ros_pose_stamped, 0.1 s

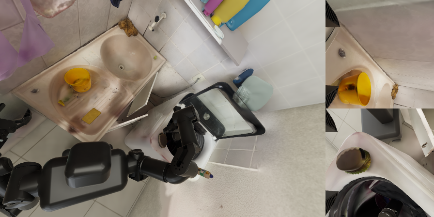R 136 -508 205, -30 3 -95, -7 -100 0, 94. L 370 319 100, 92 -29 -25, -29 -96 4, 94. Camera 143 4 1044, 18 -49 -85, -11 -87 48
right_pose: {position: {x: 0.1358, y: -0.5078, z: 0.2051}, orientation: {x: -0.988, y: 0.036, z: 0.153, w: 0.008}}
right_gripper: {position: 0.0944}
left_pose: {position: {x: 0.3696, y: 0.3191, z: 0.1004}, orientation: {x: 0.785, y: -0.105, z: 0.601, w: 0.105}}
left_gripper: {position: 0.0944}

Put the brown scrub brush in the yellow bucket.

right_pose: {position: {x: 0.1338, y: -0.5083, z: 0.2012}, orientation: {x: -0.987, y: 0.035, z: 0.154, w: 0.006}}
